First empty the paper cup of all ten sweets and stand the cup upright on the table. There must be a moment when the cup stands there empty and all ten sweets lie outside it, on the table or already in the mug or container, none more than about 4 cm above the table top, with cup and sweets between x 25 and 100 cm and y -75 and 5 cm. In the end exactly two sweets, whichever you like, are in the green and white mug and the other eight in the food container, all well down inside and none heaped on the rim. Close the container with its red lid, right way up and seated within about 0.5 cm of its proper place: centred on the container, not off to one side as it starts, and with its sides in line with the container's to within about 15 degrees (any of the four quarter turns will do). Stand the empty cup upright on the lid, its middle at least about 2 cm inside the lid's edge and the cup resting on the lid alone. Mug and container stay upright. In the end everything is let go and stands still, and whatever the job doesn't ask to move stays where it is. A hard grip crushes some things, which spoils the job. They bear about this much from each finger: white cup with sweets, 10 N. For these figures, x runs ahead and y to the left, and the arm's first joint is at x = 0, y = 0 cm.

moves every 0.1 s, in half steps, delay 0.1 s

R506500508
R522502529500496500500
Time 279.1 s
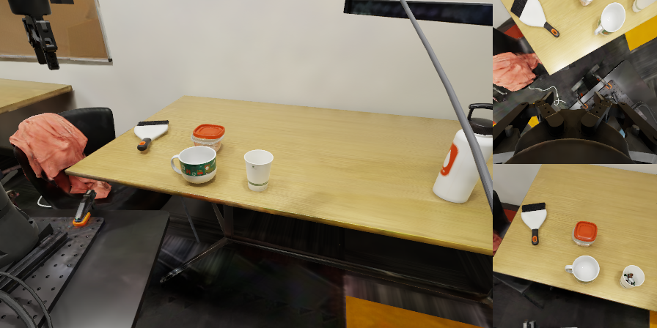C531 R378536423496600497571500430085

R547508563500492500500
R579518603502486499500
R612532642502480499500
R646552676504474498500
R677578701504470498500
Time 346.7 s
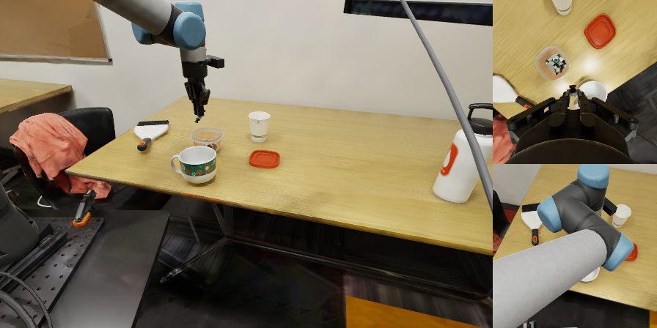C531 R460578460500600500560500420016

R499476473
R499486485
R500492491
R501494493
R502496495
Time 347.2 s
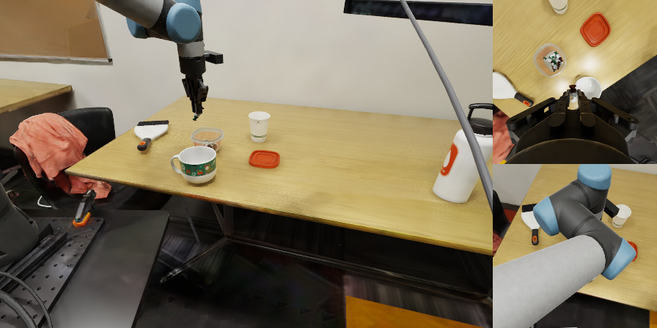C531 R460575455500600500560500420016

R501496497
hold
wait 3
R503522496
R510574481
R514644459
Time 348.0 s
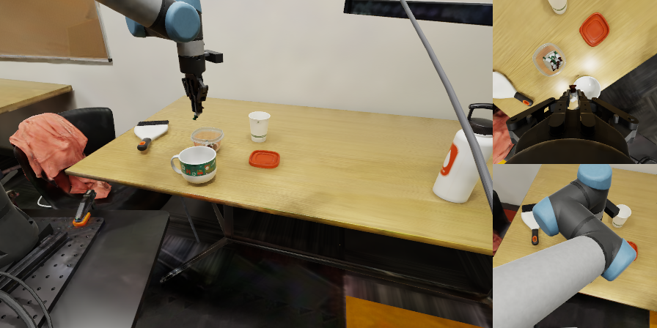C531 R460575455500600500560500420016

R511708431
R500742407
R494696420
R483680416
R479638430
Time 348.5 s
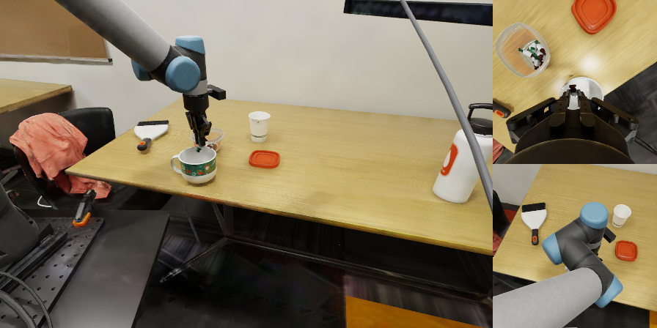C531 R462602445500600500560500420016

R483596450
R488562468
R491534482
R495520491
R497512495
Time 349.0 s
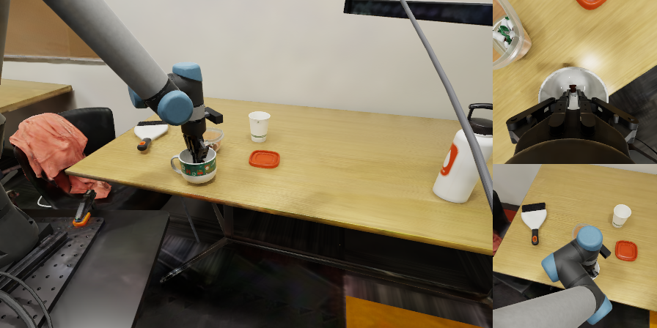C531 R460615438500600500560500420016

R499506498
hold
hold
hold
hold
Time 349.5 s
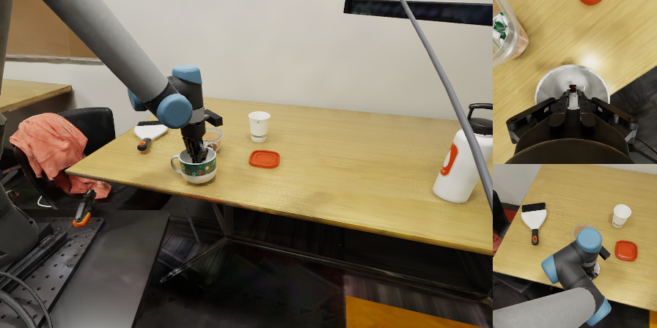C531 R459616438500600500560500420016

hold
R501498502500500500514
R501498502500500500514
R501498502500500500514
R500498500500500500514
R500474500500500500513
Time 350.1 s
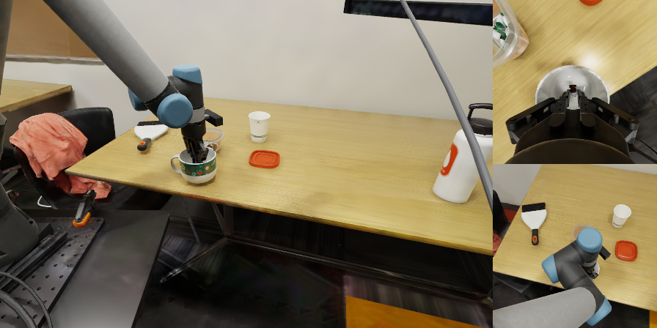C531 R459616438500600500560500420023

R498450501
R505416509500504500500
R509390518500508500500
R521384539500520500500
R530388557502530499500
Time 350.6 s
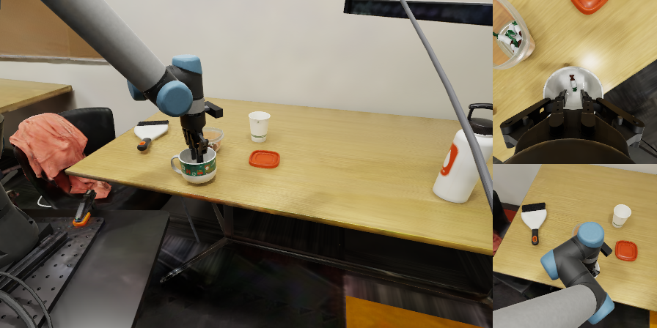C531 R460608439500600500558500419030

R534404564502534499500
R535420565502534499500
R526446549500526500500
R518466534500516500500
R508482519500508500500
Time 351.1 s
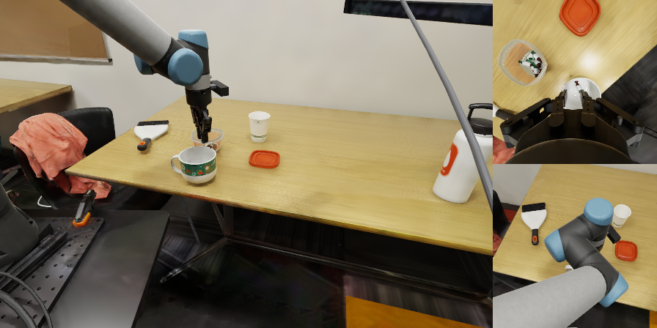C531 R465595447500600500545500411030

R503492510
R500498504
hold
hold
hold
